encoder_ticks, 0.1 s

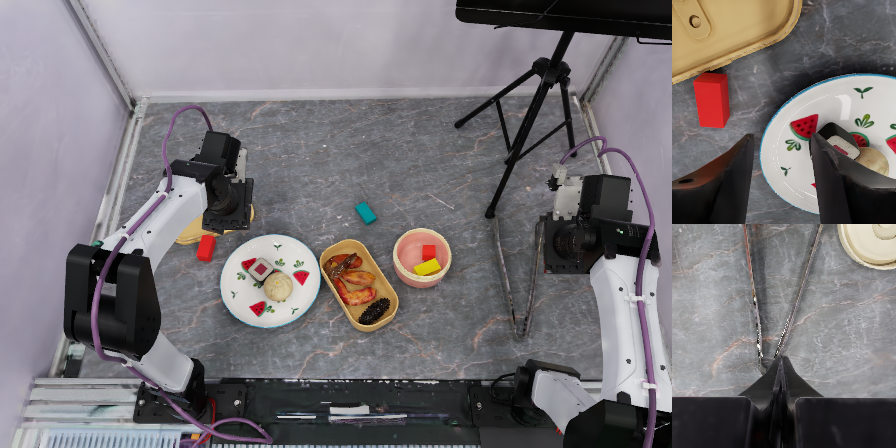R joints -12 60 56 -59 -5 -10, 216 -335 157, 47 0 -88, 0 -100 0, 0. L joints -12 92 67 -45 -5 -9, 322 246 93, 35 2 -94, -3 -100 -3, 40. Camera -169 7 969, 49 3 -87, 1 -100 -3
1916,2727,2684,1379,1991,1936,0,1912,3096,2815,1531,1989,1946,40

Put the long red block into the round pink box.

1916,2727,2684,1379,1991,1936,0,1996,3074,2775,1562,2046,2070,41
